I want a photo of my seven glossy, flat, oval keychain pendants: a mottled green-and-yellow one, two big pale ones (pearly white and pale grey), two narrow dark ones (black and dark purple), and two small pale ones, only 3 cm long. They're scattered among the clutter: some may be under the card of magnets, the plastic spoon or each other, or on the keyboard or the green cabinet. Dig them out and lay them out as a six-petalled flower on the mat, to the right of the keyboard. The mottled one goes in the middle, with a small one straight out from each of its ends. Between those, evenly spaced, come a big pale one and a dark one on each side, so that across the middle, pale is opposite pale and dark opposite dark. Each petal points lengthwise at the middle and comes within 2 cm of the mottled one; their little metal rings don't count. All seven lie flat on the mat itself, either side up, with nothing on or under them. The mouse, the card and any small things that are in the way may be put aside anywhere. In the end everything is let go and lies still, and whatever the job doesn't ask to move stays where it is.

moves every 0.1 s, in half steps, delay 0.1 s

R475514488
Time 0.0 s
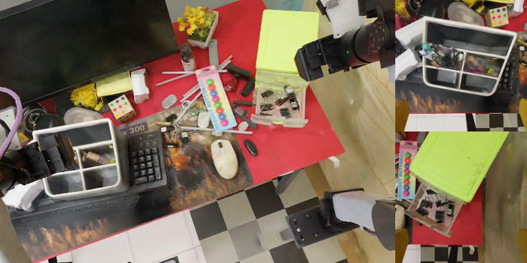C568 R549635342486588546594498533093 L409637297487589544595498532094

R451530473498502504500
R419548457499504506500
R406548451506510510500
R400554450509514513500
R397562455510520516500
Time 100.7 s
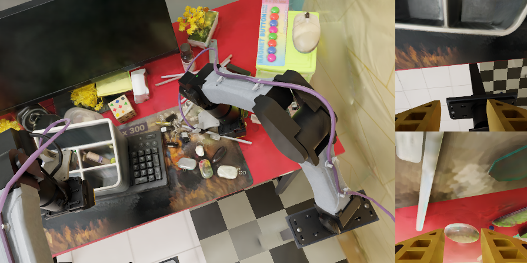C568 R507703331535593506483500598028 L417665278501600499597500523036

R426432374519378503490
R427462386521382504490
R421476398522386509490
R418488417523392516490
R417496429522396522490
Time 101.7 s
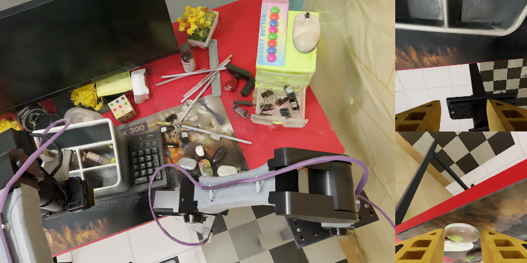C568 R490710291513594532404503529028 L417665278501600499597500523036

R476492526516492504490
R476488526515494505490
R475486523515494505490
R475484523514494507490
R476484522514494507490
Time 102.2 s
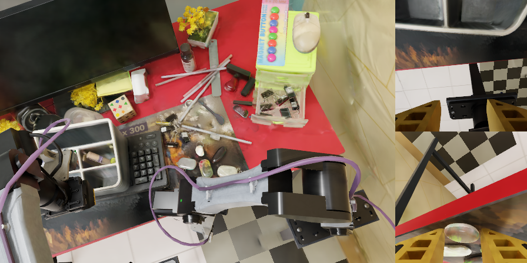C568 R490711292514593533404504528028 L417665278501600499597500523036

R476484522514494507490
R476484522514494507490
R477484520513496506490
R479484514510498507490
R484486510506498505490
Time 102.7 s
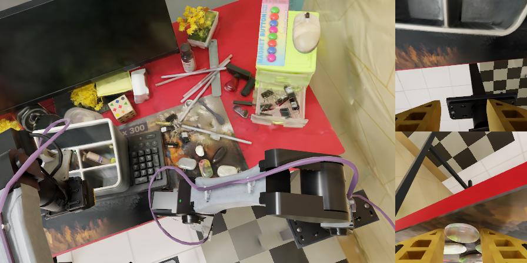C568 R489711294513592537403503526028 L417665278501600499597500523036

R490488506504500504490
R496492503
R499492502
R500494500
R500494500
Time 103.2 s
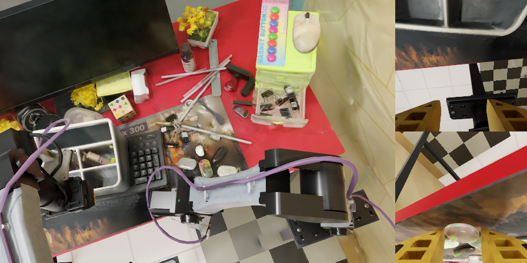C568 R487710295511591540403500525028 L417665278501600499597500523036

R498494499
R498494499
R498496499
R501496498
R501496498
R501496498
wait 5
R504508500
R505514503498500495490
R505512503
R505512503
R504512500500500496514
R504512500500500496511
R505512503500500496509
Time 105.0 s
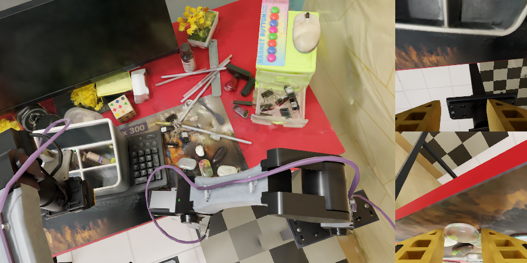C568 R487709295510591540403500525033 L417665278501600499597500523036

R504512502
R504512500
R504512500
R502478501500500509500
R500444500501500521500
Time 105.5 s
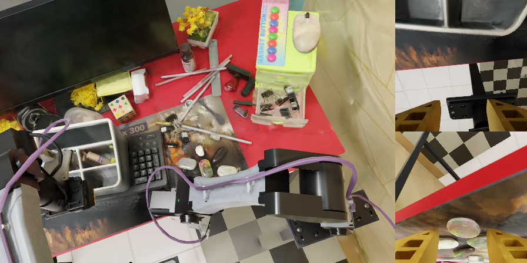C568 R487710295511591539403501525038 L417665278501600499597500523036

R508406515502520523500
R514380529501540521500
R539376562499564511500
R557376582497580501500
R581386598494590495500
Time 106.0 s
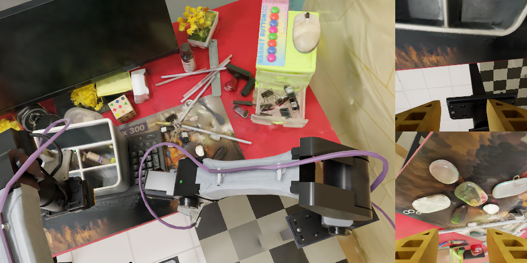C568 R487691305510592539414488549038 L417665278501600499597500523036

R590392598490592493500
R598416600487596491500
R600442599484598488500
R597486597482602487500
R591516595480604490500
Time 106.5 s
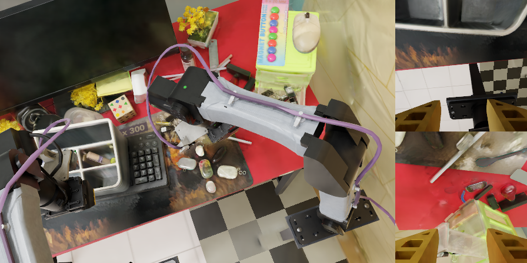C568 R501674334529593524462489592038 L417665278501600499597500523036

R573566568481592493500
R553600546484580496500
R529614514489558499500
R505620503494542504500
R494612495495528502500
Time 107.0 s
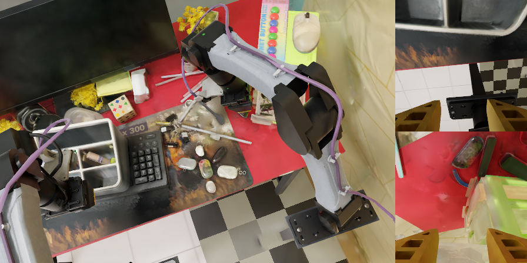C568 R514691346541591498509498600038 L417665278501600499597500523036

R487602498495520502500
R487580498496512500500
R493562496494508499500
R496538494496506500500
R499522493497506501500
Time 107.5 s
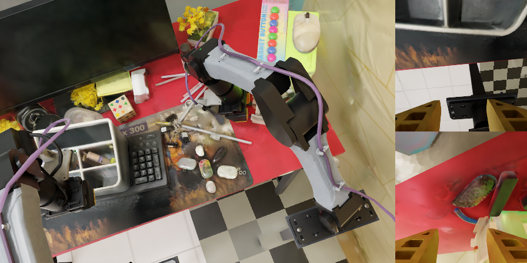C568 R513705346542591494515500599038 L417665278501600499597500523036

R499512493497506501500
R500510491497506501500
R501510489497504501500
R501510489
R503510490
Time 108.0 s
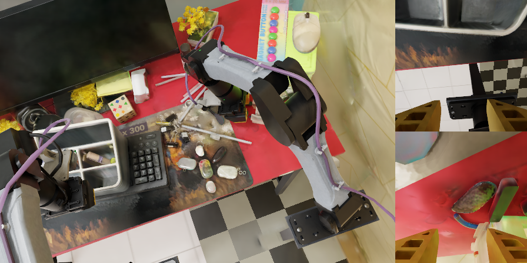C568 R513706346541591493516500599038 L417665278501600499597500523036

R501506494
R500504496
hold
hold
hold
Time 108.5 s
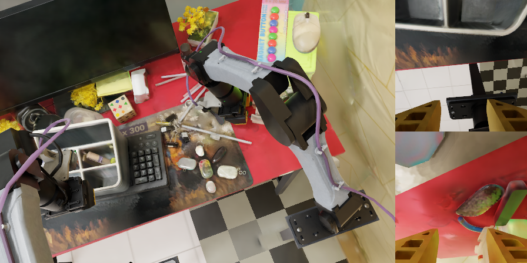C568 R513707345541591492517501598038 L417665278501600499597500523036

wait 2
R508506506
R519512512
R517518511
R511522510
R501524507
R500526504
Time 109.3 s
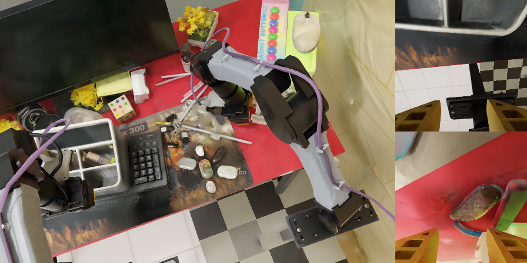C568 R515710346541591491520501598038 L417665278501600499597500523036

R501520503
R500510504
R500504504
R500504504
R498504504
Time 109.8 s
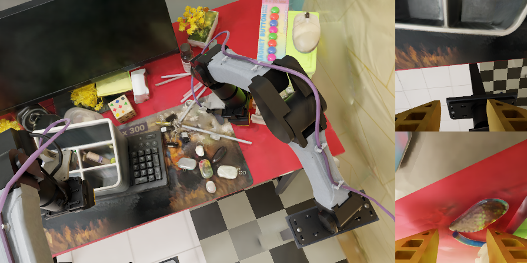C568 R515712346541591491520501598038 L417665278501600499597500523036

R498504504
R500504504
R500504504
R500504504
R500504504
R500504504
R500504504
R498504504
R493500505500500500500
R488498510500506500500
R482498513500520500500
R476498517502534501500
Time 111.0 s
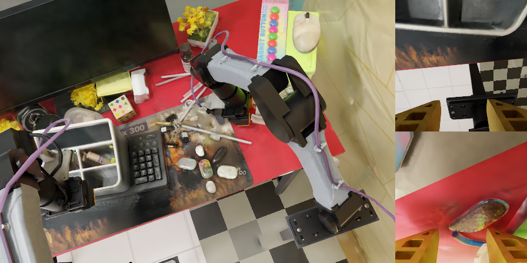C568 R514712347542590490519502598038 L417665278501600499597500523036

R476498513502546501500
R479498505499554502500
R487500498499544502500
R492504494497532501500
R495504493497520501500
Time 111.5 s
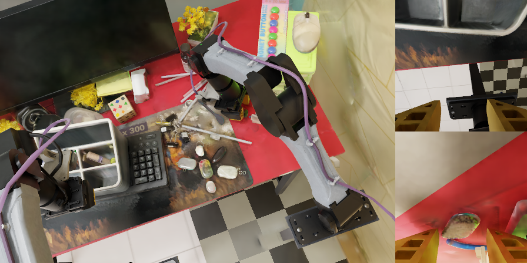C568 R511712350538591484540500592038 L417665278501600499597500523036

R495504493497514501500
R495504493497512501500
R495504493497512501500
R495504493497512501500
R495504493497510501500
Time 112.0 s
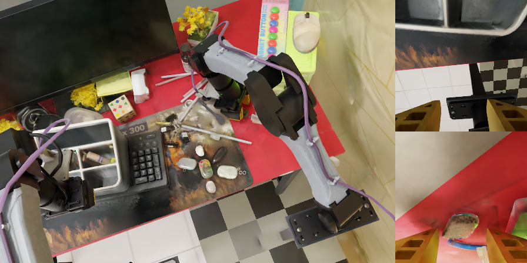C568 R512712350538591483542500591038 L417665278501600499597500523036

R495504493497508501500
R495504493497506501500
R495504493
R496504496
R496504496
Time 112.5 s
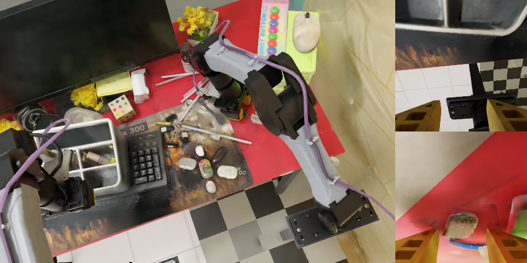C568 R512712349537591481546500589038 L417665278501600499597500523036

R497504496
R497504496
R499502497
R499502497
R499504497
R499504497
R497502496
R497502496
R497504496
R499504497
R496504498497504501493
R492504498497510501493
R492502498497510501465
R495504497497506501468
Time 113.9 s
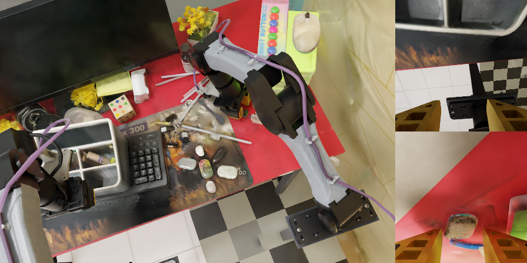C568 R511712350537591479549500587028 L417665278501600499597500523036

R497504496499502502477
R497504496499500502477
R497504496499500502477
R497504496
R497504496
R497504496
R497504496
R497504496
R497504496
R497504496
R497504496
R497504496
R497502496
R497504496
R497504496
R497504496
R492488498
R486472497
R486438497504496506490
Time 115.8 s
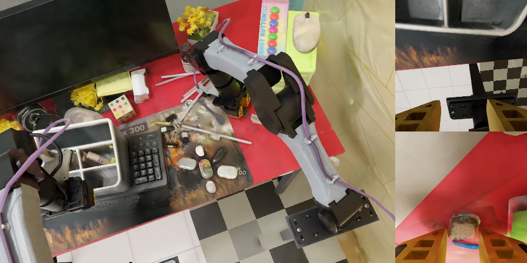C568 R510712349536591477552501586023 L417665278501600499597500523036

R489406499512492508490
R473392460515454505490
R452376425516416504490
R430384389517390502490
R418408383521382504490
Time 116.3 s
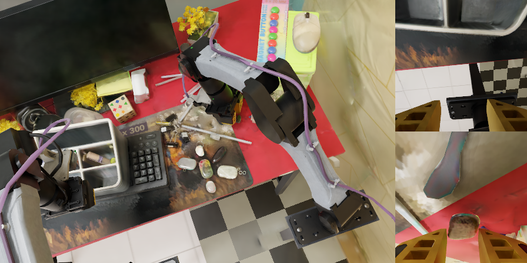C568 R501703336535592485527505596023 L417665278501600499597500523036

R423438390521386502490
R426452401523390503490
R422460410523392507490
R418462410523392512490
R421470425524392514490
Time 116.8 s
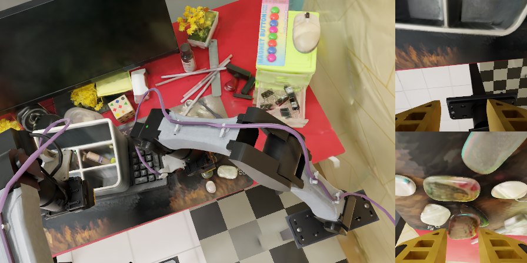C568 R484703305536593511458506590023 L417665278501600499597500523036

R426476438523394516490
R448494479520420510490
R463508511518446504490
R475500532518470504490
R488498538518480500490
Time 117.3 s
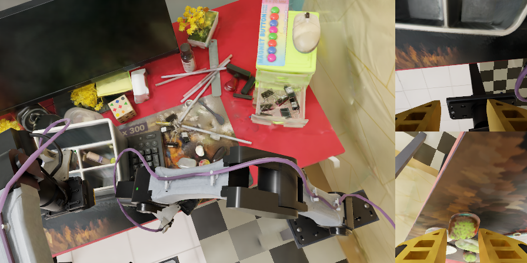C568 R475709293524594524423504563023 L417665278501600499597500523036

R494494535517486497490
R496490534517488497490
R496486534518490500490
R496486534516492499490
R496486531516492499490
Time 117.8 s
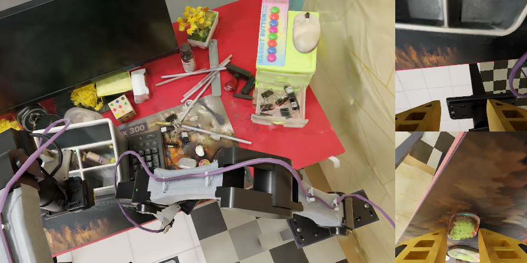C568 R475711293525594525421505561023 L417665278501600499597500523036

R496484531516492499490
R496484531516492499490
R496486531516492499490
R496484531516492499490
R496486530515492501490
R495486524513496502490
R496486518510498503490
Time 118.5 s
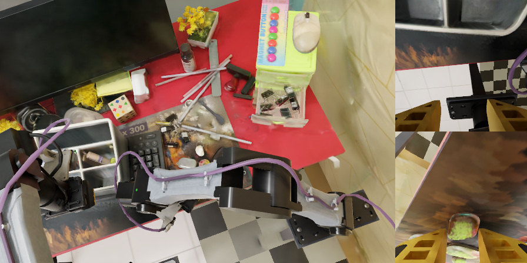C568 R475711296526592530419503559023 L417665278501600499597500523036

R496486509505498503490
R496488503
R496490500
R496490498
R496490498
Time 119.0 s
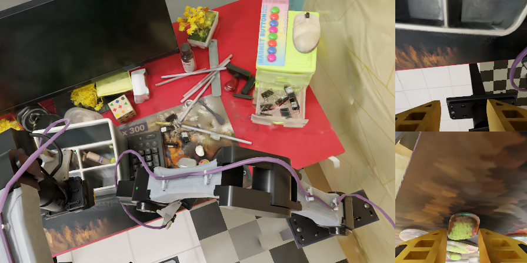C568 R475710297525591533419502558023 L417665278501600499597500523036

R496490498
R496490498
R496490498
R496492498
R496492498
R496492498
R496492498
R499496497
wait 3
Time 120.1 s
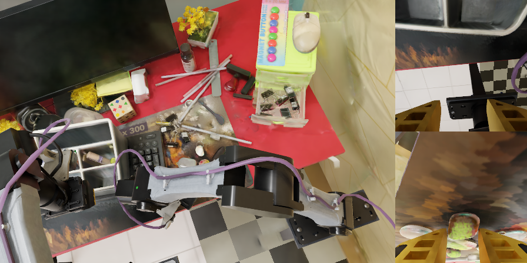C568 R474709297524591533419501558023 L417665278501600499597500523036

hold
R501508498499500497490
R501516498
R501516498
R501516498
R501516498500500496515
R503516499500502496515
R503514499498502495514
R503514499
R504514500
